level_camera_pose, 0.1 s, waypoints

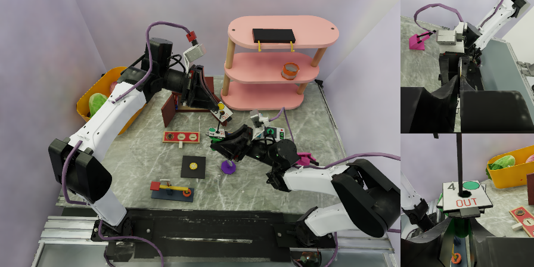R 52 607 366, -92 -26 29, 20 34 92, 18. L 44 475 408, 96 9 -26, -19 -43 -88, 2. Camera 846, 1 83 55, 100 -1 0
R513652342408474529520534592018 L511619352596509474481457412002

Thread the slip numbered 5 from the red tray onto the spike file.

R513650341409471530520532592000 L511620352596509474483445418000
